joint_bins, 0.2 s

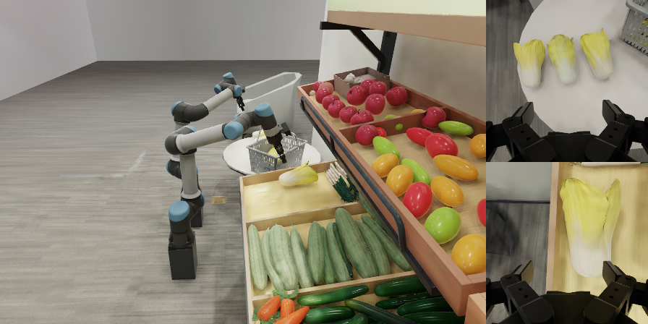R joints -205 -91 69 -86 -75 -25, 558 -289 404, 38 12 -92, 7 -99 -10, 85. L joints -133 -77 62 -97 -105 49, 400 775 348, 43 8 -90, -6 -99 -12, 85. Camera 304 -1731 1091, 3 90 -44, 100 -4 0

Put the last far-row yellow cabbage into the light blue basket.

118 129 129 127 132 122 255 128 128 128 128 128 128 255
